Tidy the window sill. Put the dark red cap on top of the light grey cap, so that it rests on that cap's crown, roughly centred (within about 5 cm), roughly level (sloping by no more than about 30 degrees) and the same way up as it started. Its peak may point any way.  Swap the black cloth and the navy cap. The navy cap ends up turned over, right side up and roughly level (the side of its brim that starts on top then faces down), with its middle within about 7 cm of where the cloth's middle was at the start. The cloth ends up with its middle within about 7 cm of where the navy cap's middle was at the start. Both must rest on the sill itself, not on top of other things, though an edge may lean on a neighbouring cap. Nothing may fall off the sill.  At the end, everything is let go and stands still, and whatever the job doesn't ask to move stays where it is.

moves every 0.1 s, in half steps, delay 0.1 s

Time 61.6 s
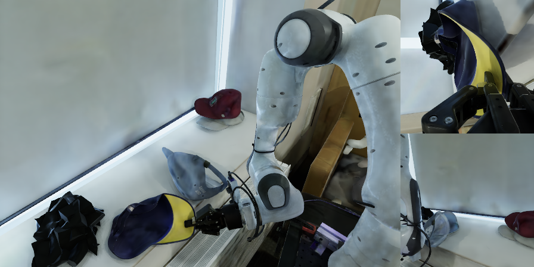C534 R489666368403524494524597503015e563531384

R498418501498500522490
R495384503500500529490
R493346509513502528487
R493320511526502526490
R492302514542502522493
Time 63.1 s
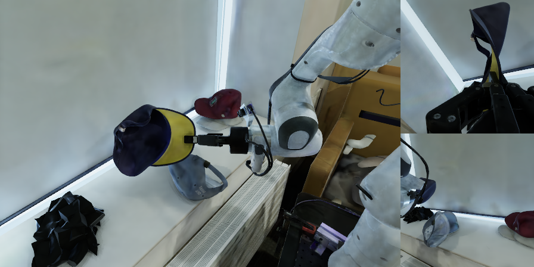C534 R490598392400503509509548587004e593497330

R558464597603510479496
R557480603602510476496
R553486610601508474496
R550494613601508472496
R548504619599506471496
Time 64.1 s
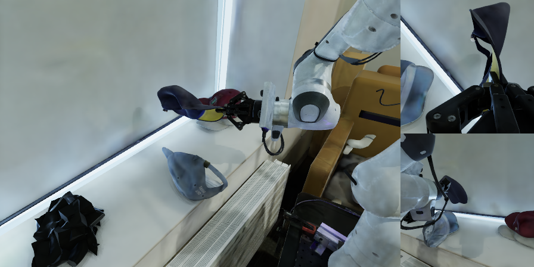C534 R515599433407512534515427567004e594498339

R536614647582502458496
R528602632572500464496
R522588616562500469496
R509562589548498478496
R502540569537498485496
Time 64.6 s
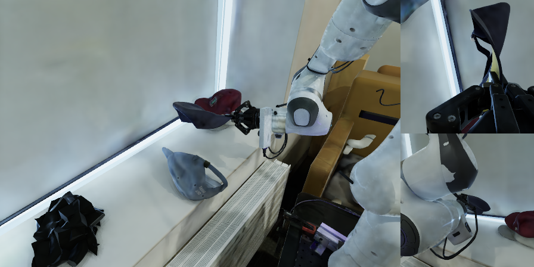C534 R525618455411518543494404527004e593505364

R492514545524498494496
R488498530516500500496
R485486519510500503496
R484482512507500504496
R485480510507500506496
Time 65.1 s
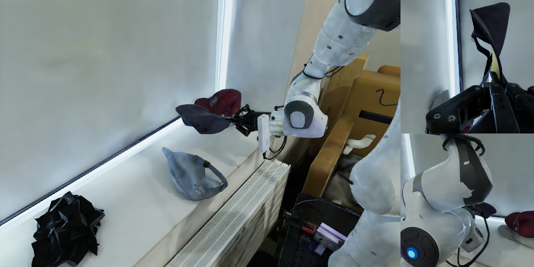C534 R526624461412519544487402516004e592509371

R485482508505500505496
R486484506505500505496
R489490503
R494494500
hold
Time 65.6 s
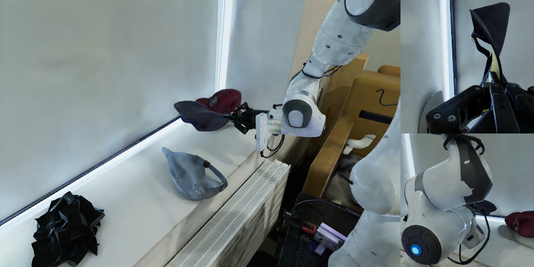C534 R524622462412516545489402513004e592509371

hold
hold
hold
hold
hold
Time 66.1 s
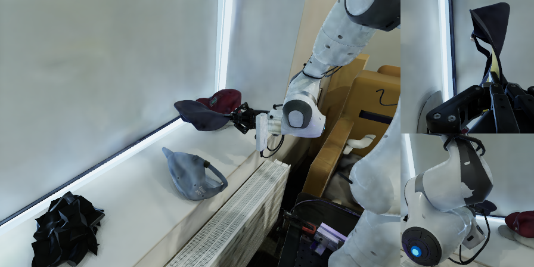C534 R524622462412515545489401513004e592510372

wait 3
R501530498
R499558496
R500598494
R501628496
R501628502500498500496
R502620507
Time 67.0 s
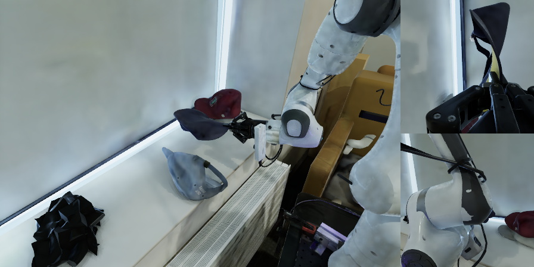C534 R524634460412516544489401513004e591515379

R503592511
R501568513
R501546511
R502532509
R502520507
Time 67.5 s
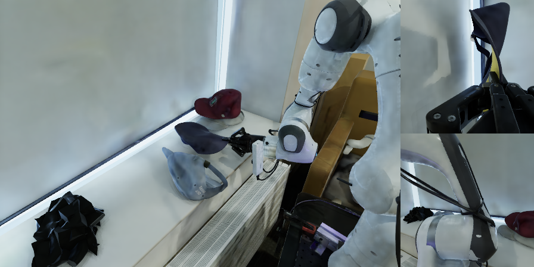C534 R524649460411515544489401513004e590526390

R503514505
R503508505
R503506503
R504504501500500500528
R504504501500500500528
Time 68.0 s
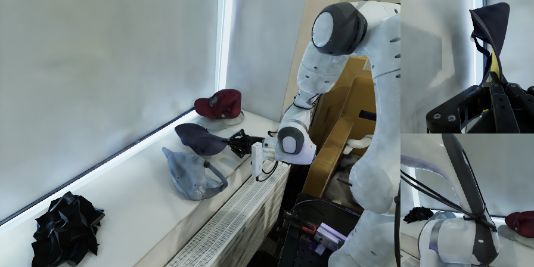C534 R523651461411515544490401513004e590528392

R506504502500500500526
R504506499501500498517
R502506499501500498509
R499504498
R497504497
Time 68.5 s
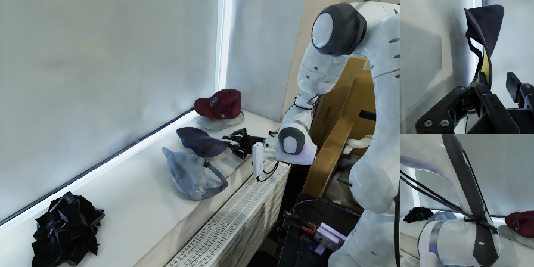C534 R524651461412515544490401513032e590528392

R496502499
hold
hold
hold
hold
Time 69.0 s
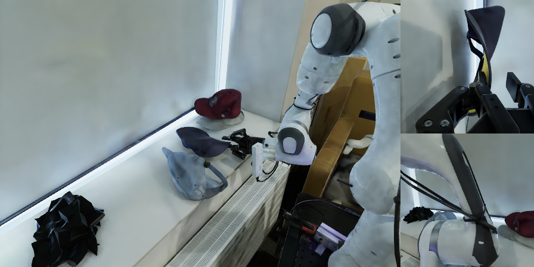C534 R524651461412515544489401513032e589528392

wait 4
R515500492
R529500485
R551498473
R569494459
R578460451
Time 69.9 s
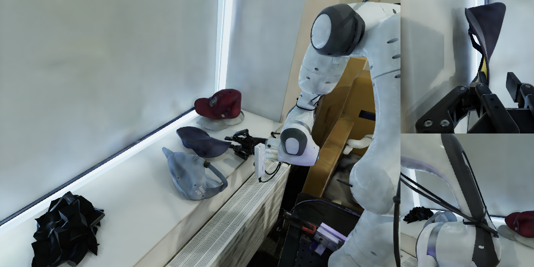C534 R528652460412516545489401513032e590528392

R581424448
R565396453
R547380457
R530392460
R519412462494496500500
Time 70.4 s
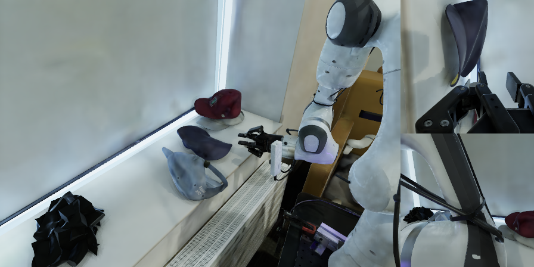C534 R540643457412514546489401510032e595521386

R513444466492496500500
R510468470492496498500
R509484475492498498500
R508492477492498498500
R507494481492498498500
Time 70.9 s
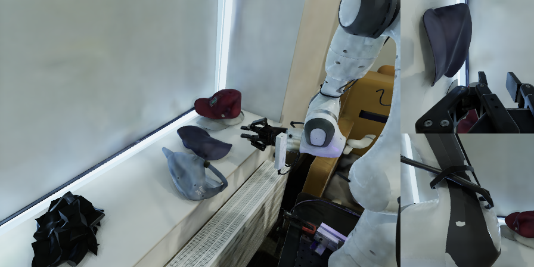C534 R541635454412513545490401510032e596515379

R507492483492498498500
R508490486494498498500
R505490491
R502492494
R499498498
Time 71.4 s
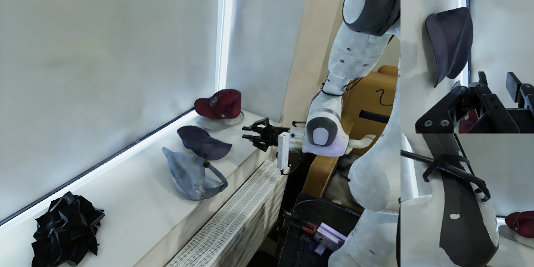C534 R542634452412515544489401512032e597513378

R496502499
R496504501
R498504501
R499504502
R501504502
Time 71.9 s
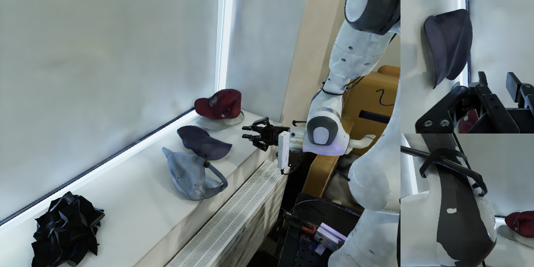C534 R542633452412515544489401513032e597512377

R501504502
R499504502
R499504502
R499504502
R499504502
R499504502
R499504502
R499504502
hold
hold
R499500504
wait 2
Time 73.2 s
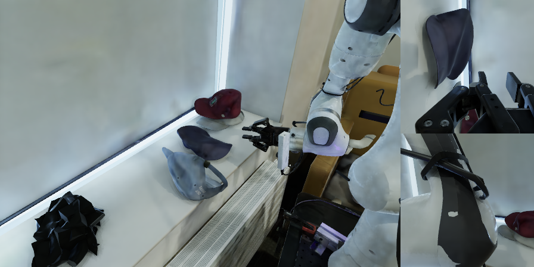C534 R542634452412515544489401513032e597513377

hold
hold
hold
hold
hold
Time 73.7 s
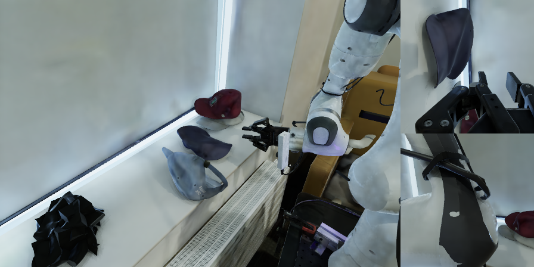C534 R542634452412515544489401513032e597513377

hold
hold
hold
hold
hold
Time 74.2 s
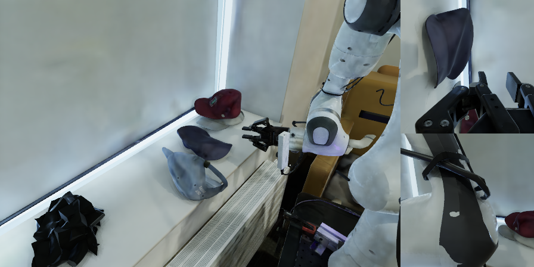C534 R542634452412515544489401513032e597513377

hold
hold
hold
hold
hold
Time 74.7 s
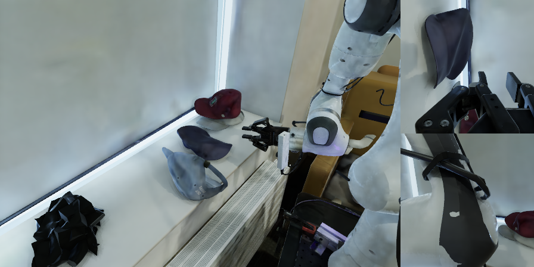C534 R542634452412515544490401513032e597513377

done
